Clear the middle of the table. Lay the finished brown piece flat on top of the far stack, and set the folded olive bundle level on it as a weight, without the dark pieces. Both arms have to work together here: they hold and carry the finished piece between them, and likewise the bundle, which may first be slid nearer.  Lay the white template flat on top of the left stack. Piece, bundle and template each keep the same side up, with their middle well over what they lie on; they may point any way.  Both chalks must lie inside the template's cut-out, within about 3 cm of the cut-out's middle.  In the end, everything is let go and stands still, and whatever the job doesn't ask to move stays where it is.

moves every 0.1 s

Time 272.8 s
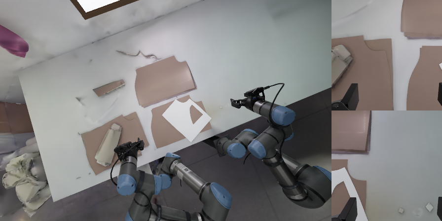C585 R613712289485589544593498536087 L445709221484588544593499536088

R494506503499499499500
R479524511496496498500
R459551520493492495500
R441580525489488493500
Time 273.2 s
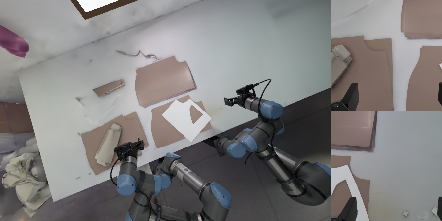C585 R603723294486592538591496542087 L445709221484588544593499536088

R432604521487485491500
R432621512485483491500
R438632499484483490500
R450632487484483490500
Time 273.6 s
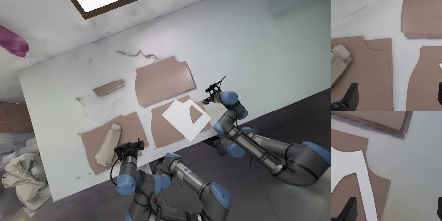C585 R582761298490597520581496558087 L445709221484588544593499536088

R463624477485485491500
R477606472487486493500
R487582473490490494500
R495552481494493496500
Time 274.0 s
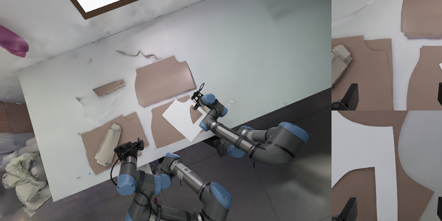C585 R571803289499600501569500573087 L445709221484588544593499536088

R498523491498497498500
R500505498
hold
hold
hold
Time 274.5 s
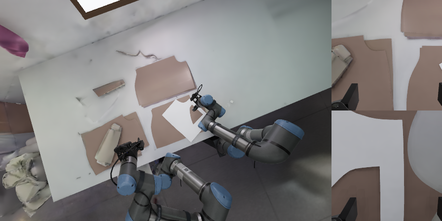C585 R571807287500600500567500574087 L445709221484588544593499536088

R500501499500500500460
R500502498500500500460
R500502498500500500460
R500502498500500500473
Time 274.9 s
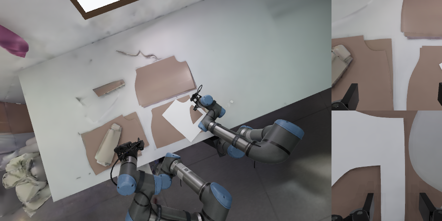C585 R571807287500600500567500574049 L445709221484588544593499536088

R500502498500500500489
R500503498
R500503498
R500502499
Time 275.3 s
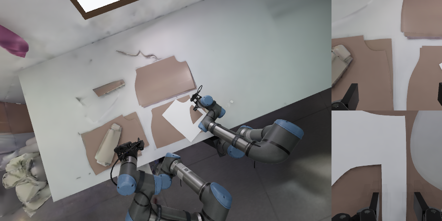C585 R571808286500600500567500574041 L445709221484588544593499536088

R500502499
R500502499
R500503498
R500503498
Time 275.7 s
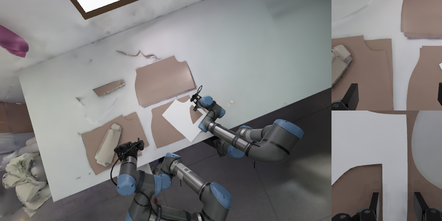C585 R571809286500600500567500574041 L445709221484588544593499536088

R500503498
R500503498
R500503498
R500502498
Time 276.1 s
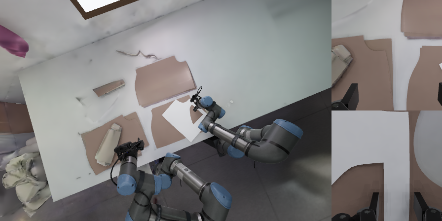C585 R571809285500600500567500574041 L445709221484588544593499536088

R500502499
R500503499
R500503500
R500503500
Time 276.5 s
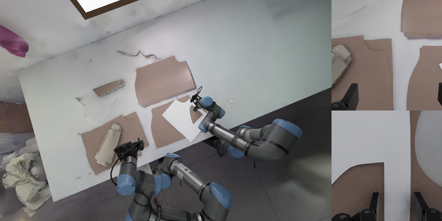C585 R572810285500600500567500574041 L445709221484588544593499536088

R500503500
R500503500
R500503500
hold
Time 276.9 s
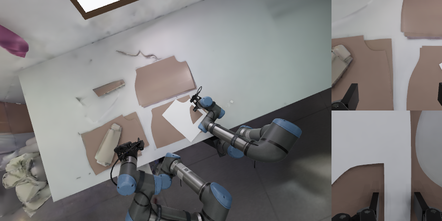C585 R571811285500600500567500574041 L445709221484588544593499536088

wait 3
R500501500
hold
R500501500
hold
R500501500
hold
R500501500
R500501500
hold
R500501500
hold
R500501500
hold
R500501500
hold
R500501500
R500501500
hold
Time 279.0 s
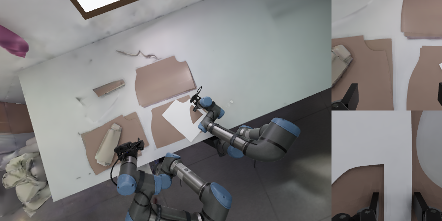C585 R571812285500600500567500574041 L445709221484588544593499536088

hold
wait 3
R500500500500500500460
R500499500500500500460
R500499500500500500461
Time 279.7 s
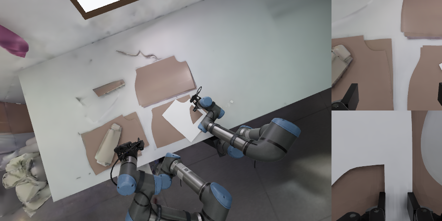C585 R571812285500600500567500574026 L445709221484588544593499536088

R500498499500500500475
R500499500500500500475
R500498499500500500475
R501492500
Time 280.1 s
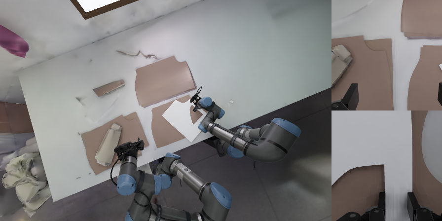C585 R571812285500600500567500574026 L445709221484588544593499536088

R502485501
R511478506500503500490
R518476510500507500490
R528474515500510500490
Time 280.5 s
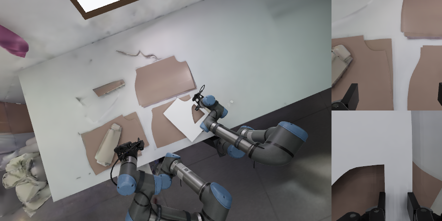C585 R576805286500600500571500570026 L445709221484588544593499536088

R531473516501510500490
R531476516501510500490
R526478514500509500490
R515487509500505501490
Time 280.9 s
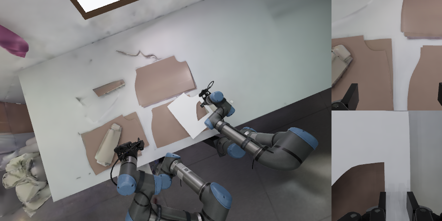C585 R585797291501600500578499562025 L445709221484588544593499536088

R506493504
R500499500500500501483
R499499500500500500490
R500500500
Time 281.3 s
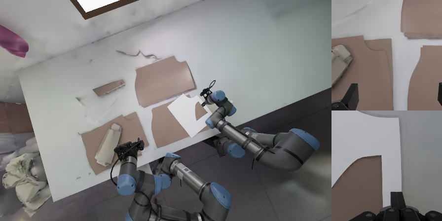C585 R587796292500600500579500561001 L445709221484588544593499536088

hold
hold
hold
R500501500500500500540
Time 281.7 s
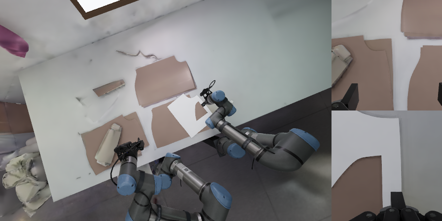C585 R587796292500600500579500561001 L445709221484588544593499536088

R500502500500500500540
R500503500500500500539
R500503499500500500525
R500503499499500500512
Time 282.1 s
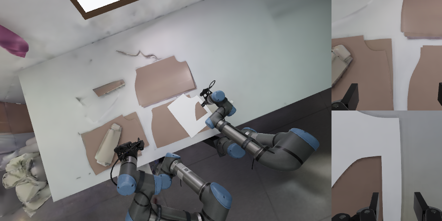C585 R587797292500600500579500561041 L445709221484588544593499536088

R500503499
R500503500
R500502500
R500503500
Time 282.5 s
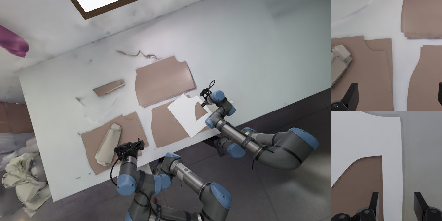C585 R587797292500600500579500561041 L445709221484588544593499536088

R500503500
R500504500
R500503500
R500503500
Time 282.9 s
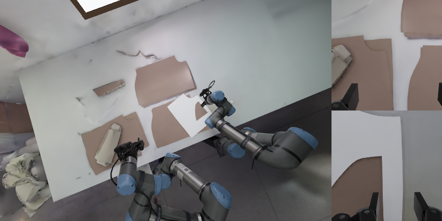C585 R587798292500600500579500561041 L445709221484588544593499536088

R500503500
R500503500
R500503500
R499503500
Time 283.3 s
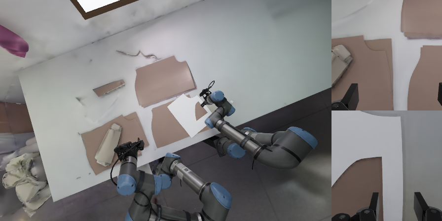C585 R587799292500600500579500561041 L445709221484588544593499536088

R500503499
R500503499
R500503499
R499503500
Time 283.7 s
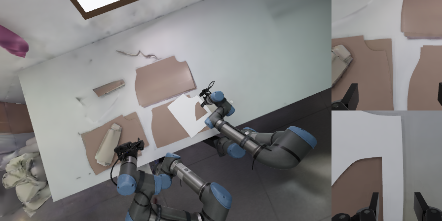C585 R587800292500600500579500561041 L445709221484588544593499536088

R499503500
R499503500
R499503499
R500503499
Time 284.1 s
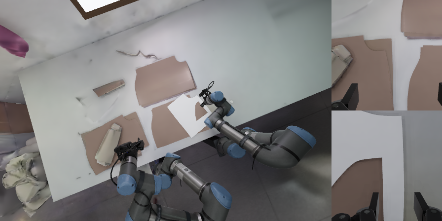C585 R587801292500600500579500561041 L445709221484588544593499536088

R500504499
R500504500
R499503500
R499502500
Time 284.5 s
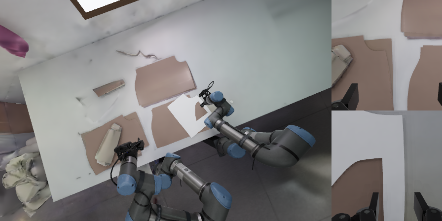C585 R587802292500600500579500561041 L445709221484588544593499536088

R499503500
R500503500
R500503499
R500503499
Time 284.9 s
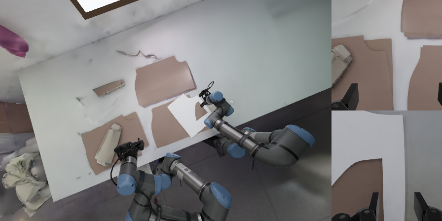C585 R587803292500600500579500561041 L445709221484588544593499536088

R499504500
R499503500
R499503500
R500502499
